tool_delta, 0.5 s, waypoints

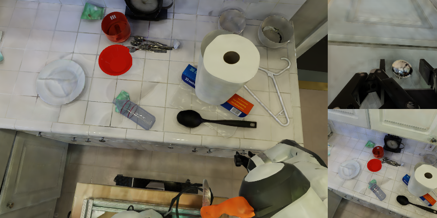R 373 999 52, -3 89 46, -100 -2 -2, 55. Camera 860, 0 97 26, 100 0 0

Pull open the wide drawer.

R501499501502503501500
